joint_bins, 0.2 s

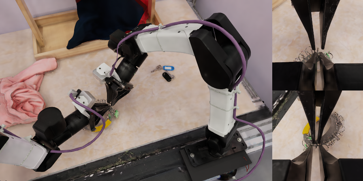R joints 32 108 75 -54 -58 -87, 234 -14 98, -42 74 -52, 86 50 1, 13. L joints -46 95 14 74 18 3, 223 8 89, 44 -89 -13, -90 -45 -2, 6. Camera -118 3 724, 50 -15 -85, -30 -95 -1

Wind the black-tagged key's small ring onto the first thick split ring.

122 128 133 116 129 119 37 129 128 128 128 129 128 0
